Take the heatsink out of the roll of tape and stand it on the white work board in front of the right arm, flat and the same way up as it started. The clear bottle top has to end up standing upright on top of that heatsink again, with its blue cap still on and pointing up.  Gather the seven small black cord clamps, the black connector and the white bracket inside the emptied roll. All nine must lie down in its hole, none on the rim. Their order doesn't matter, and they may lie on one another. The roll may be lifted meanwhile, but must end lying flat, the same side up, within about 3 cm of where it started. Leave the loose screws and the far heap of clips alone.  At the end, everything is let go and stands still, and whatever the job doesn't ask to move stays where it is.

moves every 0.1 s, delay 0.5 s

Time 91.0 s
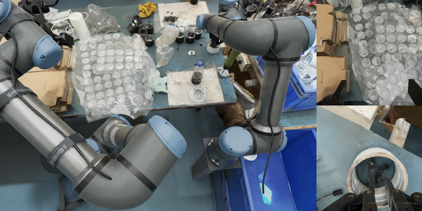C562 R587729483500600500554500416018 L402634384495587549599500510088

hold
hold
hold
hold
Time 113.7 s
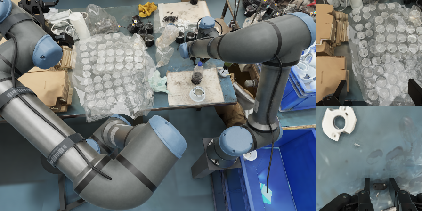C562 R558739451500600500596500472030 L402634384495587549599500510088

hold
hold
hold
hold
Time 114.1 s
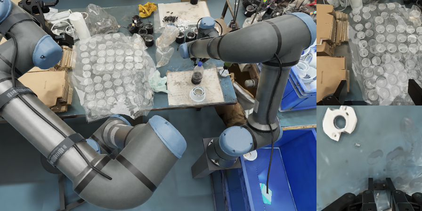C562 R558739451500600500596500473020 L402634384495587549599500510088

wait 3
R500495500
R500489500
R500483500
R499481502
R499481502
R499487502
R500492502
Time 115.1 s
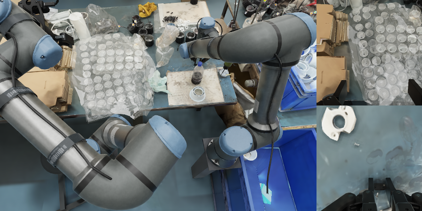C562 R558739451500600499596500472020 L402634384495587549599500510088

R500497502
R500497502
R499498502
R499498502
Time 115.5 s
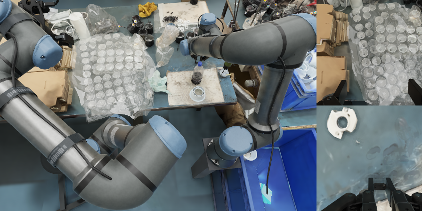C562 R558733451500600499596500472020 L402634384495587549599500510088

R499498501
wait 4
R505498508
R518491528500504500500
R538483552500509500500
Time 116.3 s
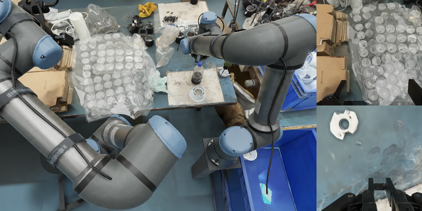C562 R558732451500600500596500472020 L402634384495587549599500510088

R556477566500513500500
R566475565500513500500
R564478554499511500500
R546486534499508500500
R522495515499504500500
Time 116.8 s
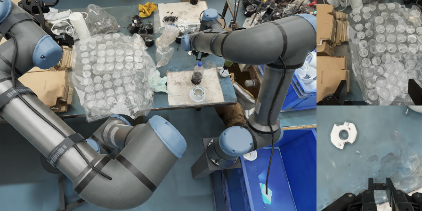C562 R562729457500600500595500470020 L402634384495587549599500510088

R506500503
hold
R501502499
R501502499
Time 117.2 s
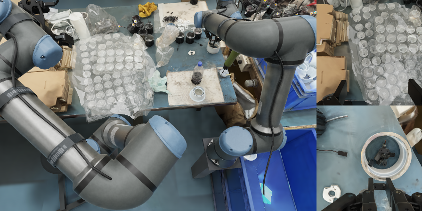C562 R583720480500600500590500455020 L402634384495587549599500510088

hold
hold
hold
hold
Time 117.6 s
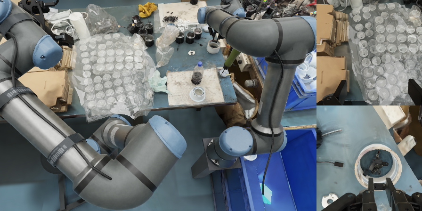C562 R587719482500600500588500453020 L402634384495587549599500510088

hold
R500506500
R500512500
R500517500
R500517500
R500514500
R500514500
R500515500
R500517500
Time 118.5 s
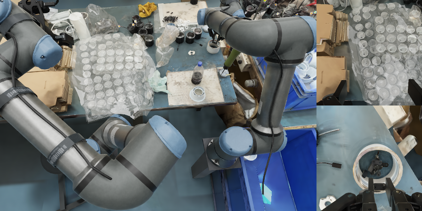C562 R587722482500600500588500453020 L402634384495587549599500510088

R500516501
R500514501
R500507500500500500506
R500501500500500500506
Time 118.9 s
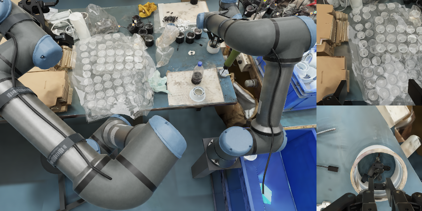C562 R587728482500600500588500453020 L402634384495587549599500510088

R500492501500500500506
R500486502
R501481502
R501481502
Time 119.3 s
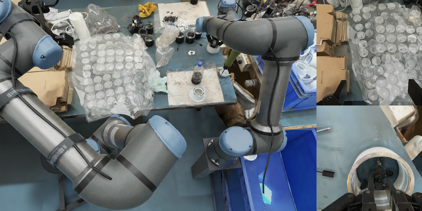C562 R587733482500600500588500453020 L402634384495587549599500510088

R501484502
R500484503
R500483503
R500480503
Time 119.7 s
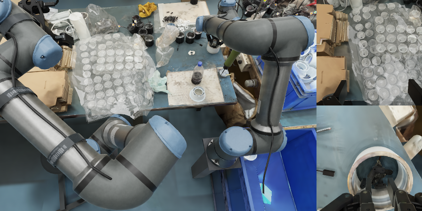C562 R587731482500600499588500453026 L402634384495587549599500510088

R501480503
R501484502
R500490502
R500495501
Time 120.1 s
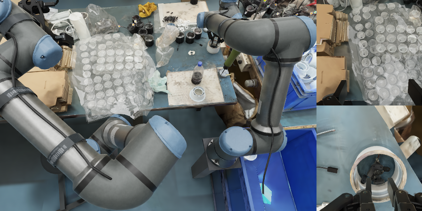C562 R587726483500600499588500453026 L402634384495587549599500510088

R500497501
R500497501
R500497501
R500498500
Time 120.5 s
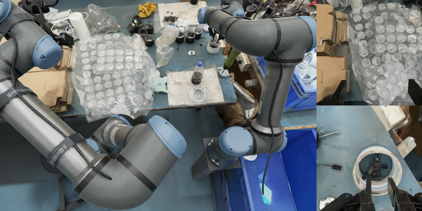C562 R588721483500600499588500453026 L402634384495587549599500510088

hold
hold
hold
hold
R491502500500501500500
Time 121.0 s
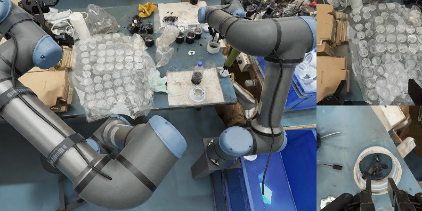C562 R588720483500600499588500453026 L402634384495587549599500510088

R470508497500504500500
R443516493500509500500
R424521488500512500500
R421521484500513500500
R430518483500511500500
R453513487500508500500
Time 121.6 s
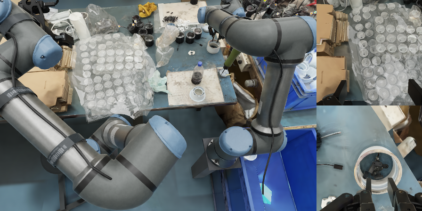C562 R586720483500600500588500453026 L402634384495587549599500510088

R478506494500504500500
R495502498
hold
hold
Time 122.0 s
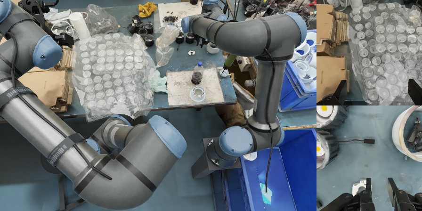C562 R560728478500600500580500440026 L402634384495587549599500510088

hold
hold
R499506500500500500522
R499512500500500500522
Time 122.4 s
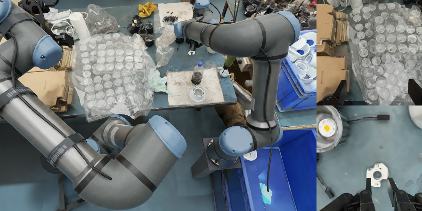C562 R552730476500600500577500436026 L402634384495587549599500510088

R499517500500500499521
R500518499500500499509
R500515499
R500516499
R500517499
R500514499
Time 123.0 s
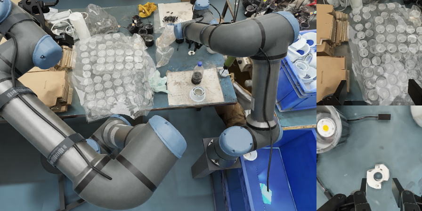C562 R552733476500600500577500436048 L402634384495587549599500510088

R500507500
R500503500
R500502500500500500490
R500502500500500500490
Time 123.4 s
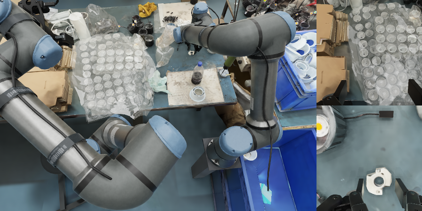C562 R552737476500600500577500436048 L402634384495587549599500510088

R500502499499500500490
hold
hold
hold
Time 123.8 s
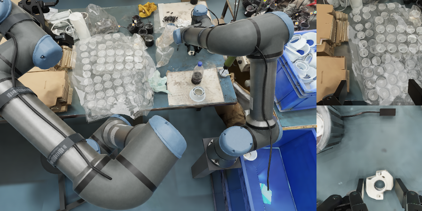C562 R552739476500600500577500436047 L402634384495587549599500510088

hold
hold
hold
hold
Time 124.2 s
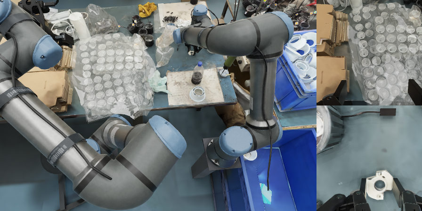C562 R552740476500600500577500436040 L402634384495587549599500510088

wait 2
R500495500
R500489500
R500484500
R500481501
R500484501
R500483501
R500483501
R500481501
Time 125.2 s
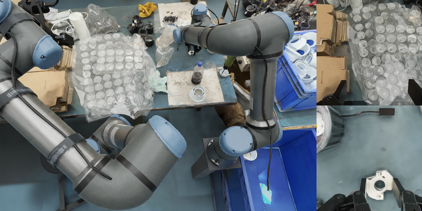C562 R552738475501600499577499436040 L402634384495587549599500510088

R500481501
R500483500
R500489501
R500495501
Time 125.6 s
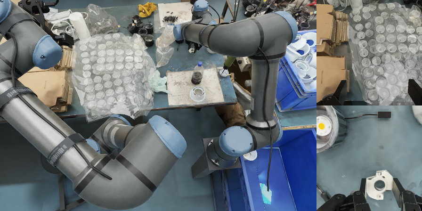C562 R552733475501600499577499436040 L402634384495587549599500510088

R500498501
hold
hold
hold
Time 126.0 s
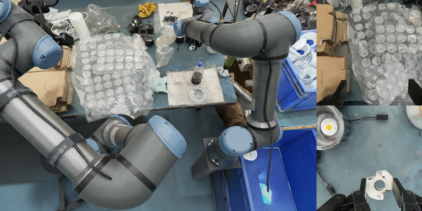C562 R552727475501600499577499436040 L402634384495587549599500510088

R508498503501498500500
R526498508501494500500
R549497513500489500500
R563496515500487500500
R562498512499487500500
R544499508500491500500
R521501504500495500500
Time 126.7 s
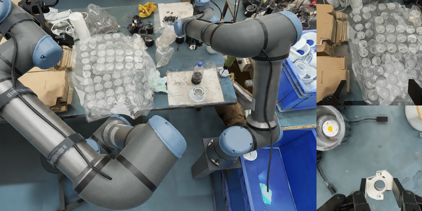C562 R553726476500600500578500438040 L402634384495587549599500510088

R505502501
hold
R500502500
R500502499
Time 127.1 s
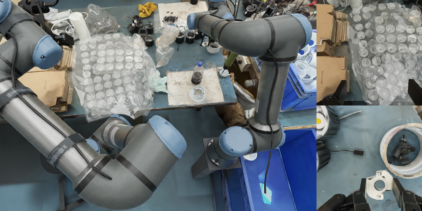C562 R576724482500600500587500451040 L402634384495587549599500510088

hold
hold
R507500502500497500500
R522500506500489500500
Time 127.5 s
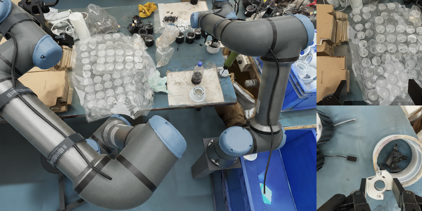C562 R577724482500600501588500453040 L402634384495587549599500510088

R536500509500482500500
R533500507500483500500
R518500503500491500500
R505500501
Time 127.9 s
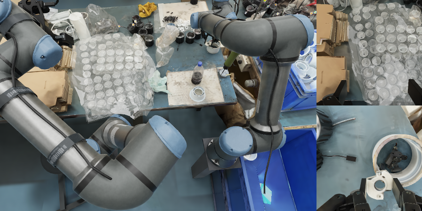C562 R577725482500600500588500453040 L402634384495587549599500510088

hold
hold
hold
hold
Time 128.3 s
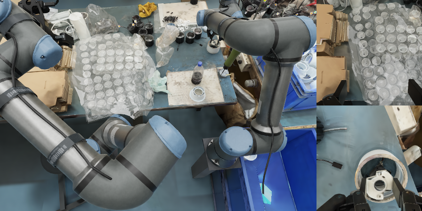C562 R588725485500600500595500470040 L402634384495587549599500510088

R500506500
R500511500
R500514500
R500513499
R500512499
R500511499
R500509500
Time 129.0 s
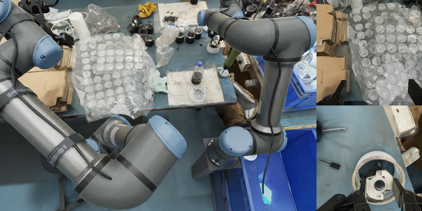C562 R588726485500600500596500471040 L402634384495587549599500510088

R500505500500500500506
R500502500500500500506
R500501499500500500506
hold
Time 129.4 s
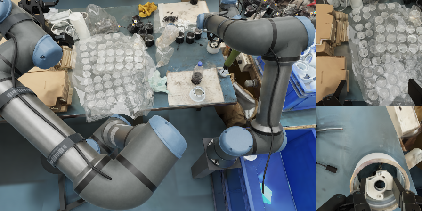C562 R588730485500600500596500471040 L402634384495587549599500510088

hold
hold
hold
hold
